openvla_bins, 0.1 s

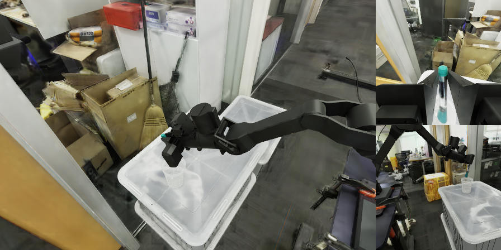R -73 42 647, -82 2 57, 42 -66 63, 12. Camera 729, -5 -71 -70

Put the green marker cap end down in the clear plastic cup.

125 129 128 128 128 127 20
